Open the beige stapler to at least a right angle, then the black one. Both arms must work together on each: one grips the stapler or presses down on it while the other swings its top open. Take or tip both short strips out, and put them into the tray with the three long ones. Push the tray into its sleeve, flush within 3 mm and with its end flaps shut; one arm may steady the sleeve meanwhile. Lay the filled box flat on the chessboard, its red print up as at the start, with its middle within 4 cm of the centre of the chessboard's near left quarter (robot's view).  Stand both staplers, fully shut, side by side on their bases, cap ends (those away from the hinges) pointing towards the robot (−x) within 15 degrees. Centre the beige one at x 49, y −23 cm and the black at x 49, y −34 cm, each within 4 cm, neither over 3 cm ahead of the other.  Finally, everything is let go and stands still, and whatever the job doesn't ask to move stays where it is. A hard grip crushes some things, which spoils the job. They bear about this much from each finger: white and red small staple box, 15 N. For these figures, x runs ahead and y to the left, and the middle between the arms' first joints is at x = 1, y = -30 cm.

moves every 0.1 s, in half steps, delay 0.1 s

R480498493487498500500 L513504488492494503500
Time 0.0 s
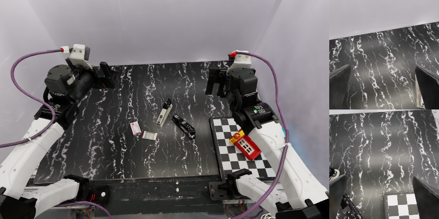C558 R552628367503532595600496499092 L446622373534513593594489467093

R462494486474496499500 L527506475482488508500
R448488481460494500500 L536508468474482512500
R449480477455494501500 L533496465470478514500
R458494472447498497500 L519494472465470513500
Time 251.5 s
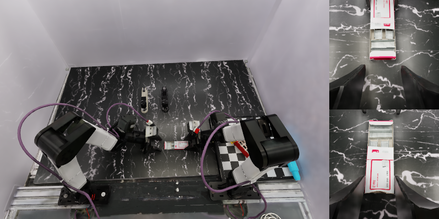C558 R519699328408540498496496600040 L493702331591540495496497400051

L500500503502498501492
L500500503502498501492
L500500503502498501492
L500500503502498501492
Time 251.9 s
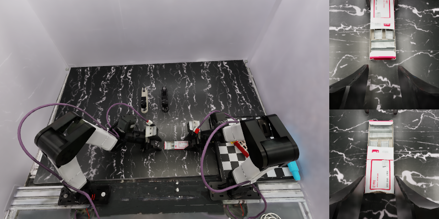C558 R519699328408540498496496600040 L493702331591540495496497400040

L500500503502498501492
L500500503502498501492
L502500501500500500492
L500500500500500500492
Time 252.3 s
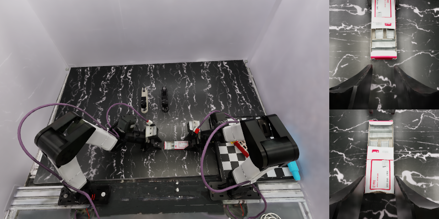C558 R519699328408540498496496600040 L493702331591541496497497400030

L500498500500500500492
L500500500500500500492
L500498500500500500492
L501498498500500500492
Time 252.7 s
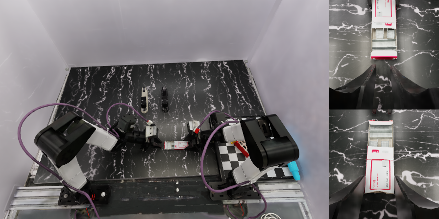C558 R519699328408540498496496600040 L493702331591541496497497400019

L501500498500500500493
hold
hold
hold
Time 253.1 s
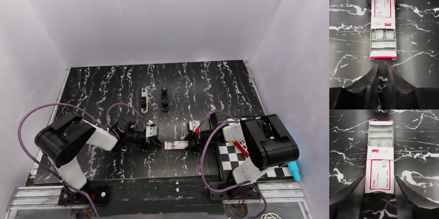C558 R519699328408540498496496600040 L493702331591541496497497400012

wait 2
L504500501
L510500501
L516500500
L521500503
L525500505
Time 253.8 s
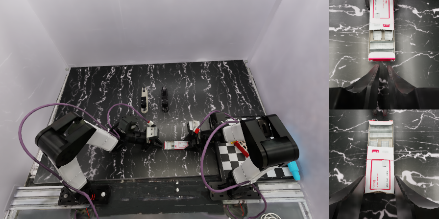C558 R519699328408540498496496600040 L494702330591541496497497400012

L526500509
L529498512
L531498513
L532496515
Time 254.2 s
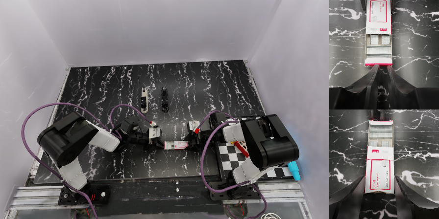C558 R519699328408540498496496600040 L496703329591542496497496400012

L538494514
L544494514
L548494512505502497500
L552494510505502497500
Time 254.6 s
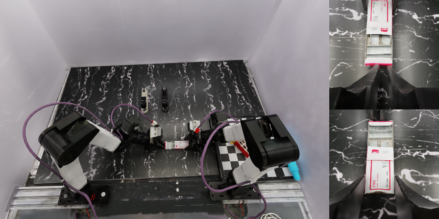C558 R520699328408540499497496600040 L497703330591542497499495400012

R495500496 L555494510507504495500
R494498495 L557494510507504495500
R492498493 L560494507507504495500
R492498493 L554494504507504495500
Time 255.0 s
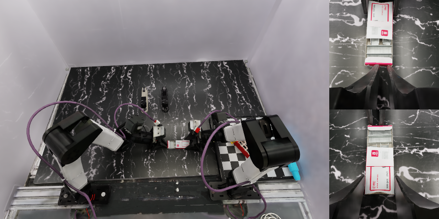C558 R521699329409541500498496600040 L501703331591542497498495400012

R491498492499494502500 L549494505505502497500
R491498492499494502500 L531498510
R492498493 L524498515
R494498498 L524500515
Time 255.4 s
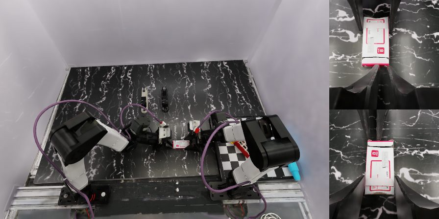C558 R520699329409541499497495600040 L506702330591542496496497400012

R496498499 L522500511
R496498499 L518500513
R497498497 L514498512
L512498513
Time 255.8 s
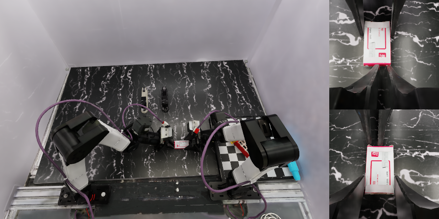C558 R520699329409541499496495600040 L507702330591542496497497400012

L511498512
L511498512
L509498511
L506498505
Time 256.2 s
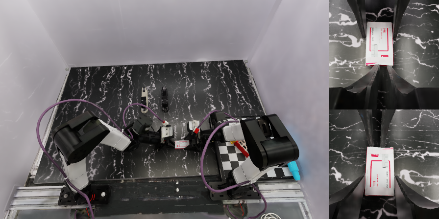C558 R520699329409541498496495600040 L508703330591542496497497400012

L506496505
L505494504
L505494504
L505494504
L505494504
L505494504
L505494504
L505494504
L505494504
L497492503
L492490503
L492490503503502497540
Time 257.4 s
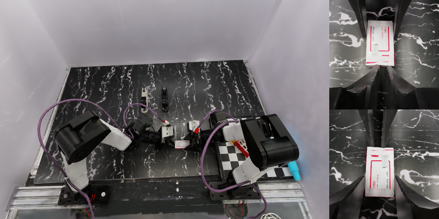C558 R520699329409541498496495600040 L508703331591542496497497400012

L492490503503502497540
L493490499501502498536
R500500506 L495494490498504499508
R501498508 L495496488498504499505
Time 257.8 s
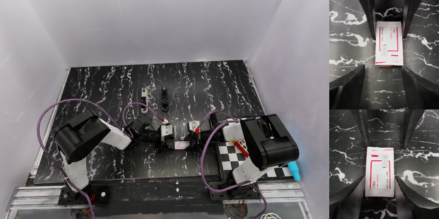C558 R520699327408540497495497600040 L508702333591541499499498400056

R501500508 L495496485
R501500508 L493496486
R501500508 L495496485
R500500506 L495496488
R500500506 L495498488
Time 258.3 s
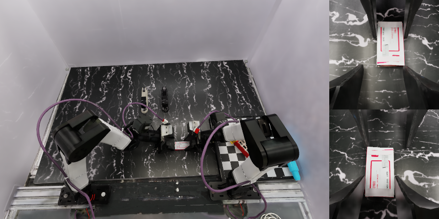C558 R520699327408540497495497600040 L508701332591541498498498400057

R500500506 L507504492
R500500506 L511516496496498507500
R500500506 L516520500496496507500
R500500506 L513520506496496507500
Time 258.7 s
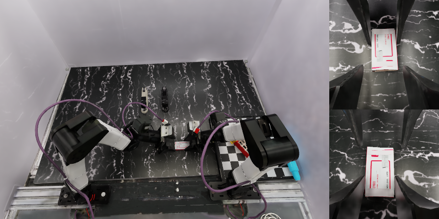C558 R520699327408540497495498600040 L510699330592538494494499400057

R500500506 L514522515498492509500
R500500506 L516524519497490510500
R500500506 L517528517495490512500
L517534517494490513500
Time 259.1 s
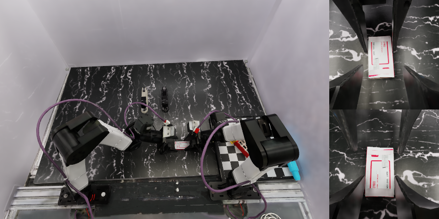C558 R520699328408540497496497600040 L513697330593537493492501400057

L513540519493488515500
L506542518493488515500
L500542516491488513500
L497540516491488513500
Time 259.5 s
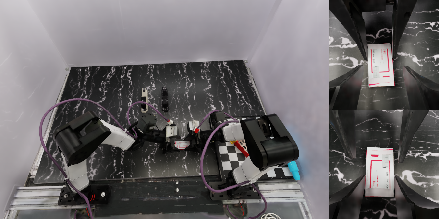C558 R520699328409540497496497600040 L515698330592538493492501400057

L496538517492488512500
L496538517494488513500
L496538517494488513500
L495534515495490512500
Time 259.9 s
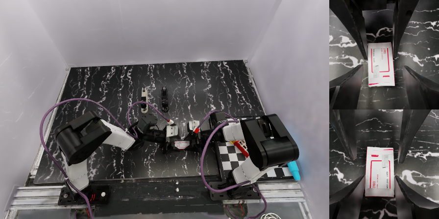C558 R520699328409541498496496600040 L515700331592540494494500400057

L497522510496492507500
L498508506
hold
L502496501
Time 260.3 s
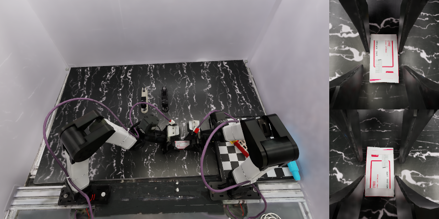C558 R520699328409541498496496600040 L514703332590543497498497400057

L503496500
L503496500
L503496500
L501496498
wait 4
R500500497499500502514 L501498498500502500495
R500500497499500502513 L501498498500502500495
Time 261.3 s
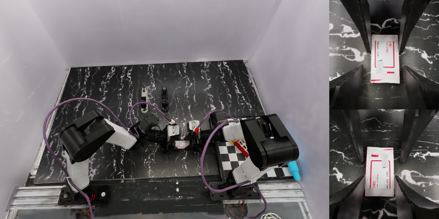C558 R520699328409541498496496600041 L514703332590543497498498400057

R500500497500500500511 L501498498500502500492
L501498498500502500492
L501498498500502500492
L501498498500502500492
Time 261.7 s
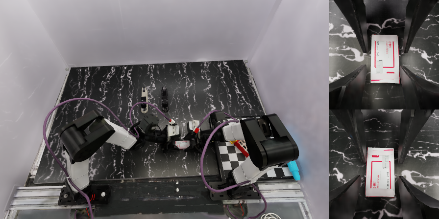C558 R520699328409540498496496600052 L514703332590543497498498400046

L501498498500502500492
L500498497500502500492
L498500499500500500492
L498500499500500500492
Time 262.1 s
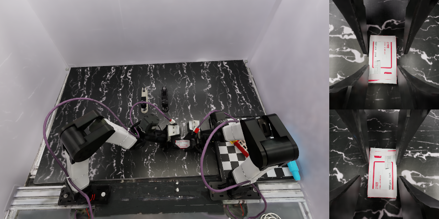C558 R520699328409540498496496600052 L514702332590543497498498400040

L498500499500500500495
L498500499500500500506
hold
hold
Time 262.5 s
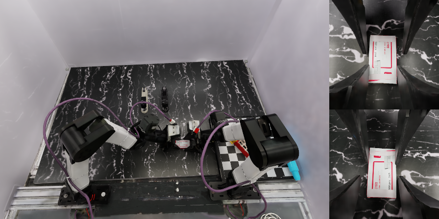C558 R520699328409541498496496600052 L514702332590543497498498400040

R514496499
R525492498
R535492499497500503500
R538490501
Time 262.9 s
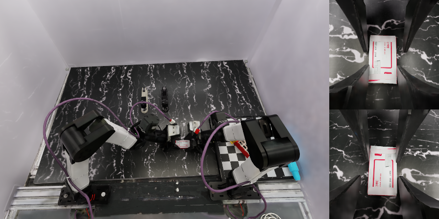C558 R522699328409541499496495600052 L514702332590543497498498400040

R534490500498498506500
R518490497498496506500
R512490495498494509500
R511488496498494509500
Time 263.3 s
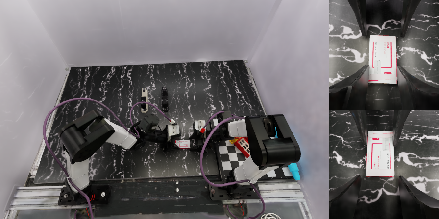C558 R526699328410543499497495600052 L514702332590543497498498400040

R514488502498496509500
R514486502498498509500
R516486500498498509500
R510486501498498509500
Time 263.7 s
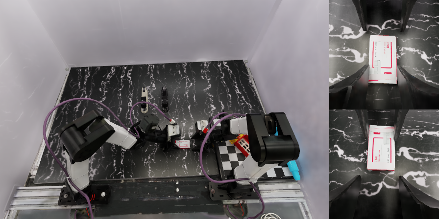C558 R529699328409542499496495600052 L514702332590543497498498400040

R503486503499498510495
R497486503499498510495
R496486505499500510492
R496486505499500510492
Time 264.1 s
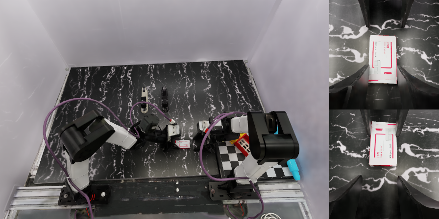C558 R530699328409542498495495600047 L514702332590543497498498400040

R496486507498500509492
R495486506498500509492
R495488506499500510492
R496490502501500508492
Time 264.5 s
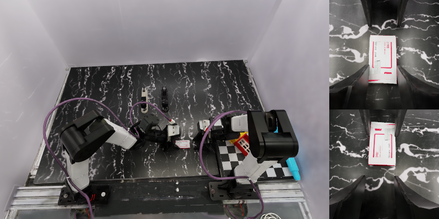C558 R530699329409541497495496600036 L514702332590543497498498400040

R497494500500500506492
R497496500500500503492
R499498502500500500492
R499500502501500498492
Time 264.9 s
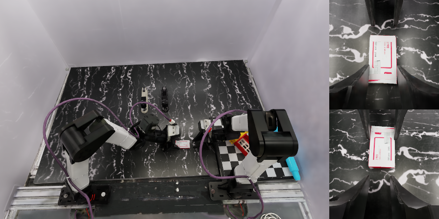C558 R530698328408538497496496600025 L514702332590543497498498400040

R500500503501500498492
R500500503501500498492
R500500503501500498493
R500500503501500498495
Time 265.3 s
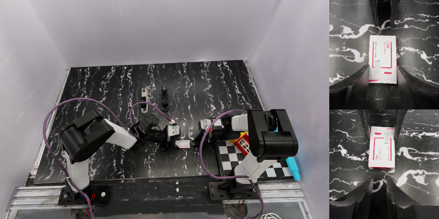C558 R530698328408538497496496600015 L514702332590543497498498400040

hold
hold
hold
hold
hold
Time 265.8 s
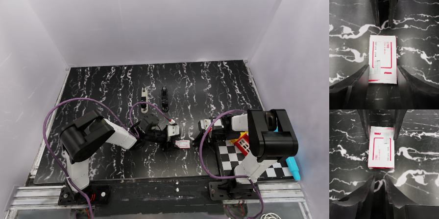C558 R530698329408538498496496600013 L514702332590543497498498400040

hold
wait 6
R496502499
R492502501
R489502501
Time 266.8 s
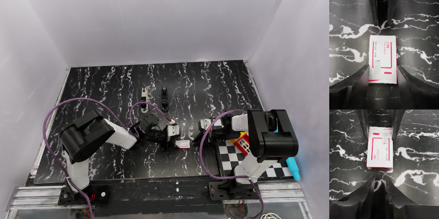C558 R530697330408538499496495600013 L514702332590543497498498400040

R487504497
R485506493
R485508490
R485510487
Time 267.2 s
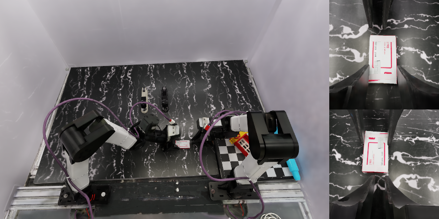C558 R528697331408538499496494600013 L514702332590543497498498400040

R486510485
R492512485
R496512486
R499512486
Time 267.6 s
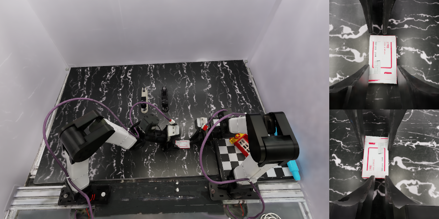C558 R526696331407538499496494600013 L514702332590543497498498400040

R499512486
R500512484
R499512483
R500510484
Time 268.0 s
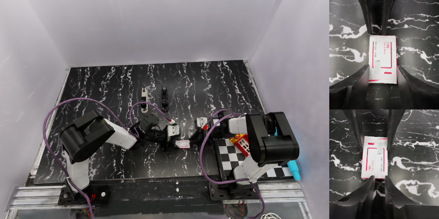C558 R526697330407538499496495600013 L514702332590543497498498400040

R499506492
R501506493
R501506493
R501504493
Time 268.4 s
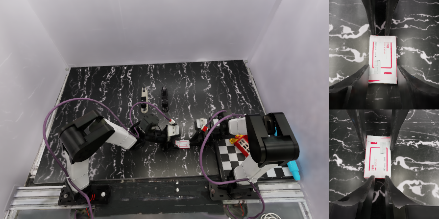C558 R526697330407538499496494600013 L514702332590543497498498400040

R500504494
R501504496
R501504496
R501504496
R500504497
R501504498
R501504498
R501504498
R500504497
R501502498
R501504498
R501502498
R498504499
R496504499
R497504497
R497504497
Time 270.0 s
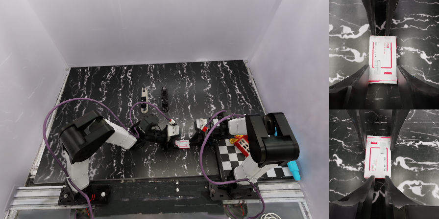C558 R526697330408538498496494600013 L514702332590543497498498400040

R497504497
R498504499
R498504499
R497502497
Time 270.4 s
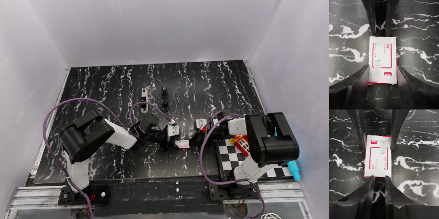C558 R526698329408540499496495600013 L514702332590543497498498400040

R494496500
R494496500
R496494502
R495490506502500507500
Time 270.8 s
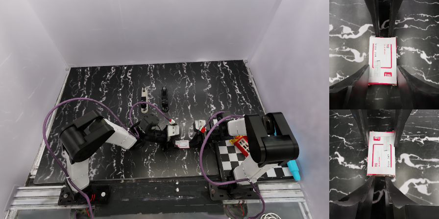C558 R526699328409541498496497600013 L514702332590543497497498400040

R496490505502500507500
R496490505502500507500
R496490505
R505480504
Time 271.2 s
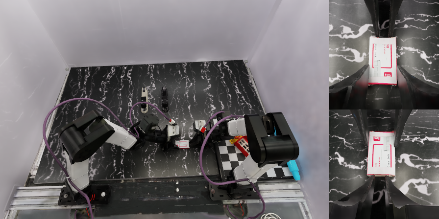C558 R526699328409541498496497600013 L514702332590543497497498400040

R515470505
R515462505502506501500
R511456509504512495500
R504464511506524484500 L500500500500500500521
R501476511502536476500 L500500500500500500521
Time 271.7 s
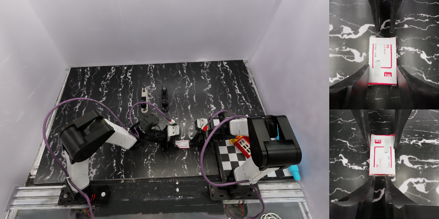C558 R526693328408539501499496600013 L514702332590543497497498400042

R501494511496546468512 L500500500500500500517
R503500524494554464512
R507502538494562464518 L492490501
R512502542494566464510 L480480501
